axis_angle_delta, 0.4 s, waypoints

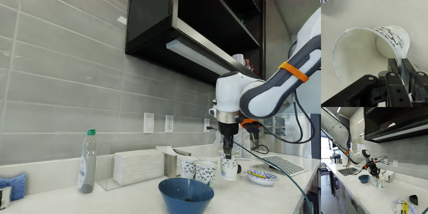R 527 -116 149, 16 -43 -89, -30 84 -46, 8. Camera 221 560 277, 75 -66 9, -67 -74 6

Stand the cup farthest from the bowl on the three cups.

position: -1.0 4.9 9.9; rotation: 0.09 0.06 0.99 12.2; gripper: 0.7
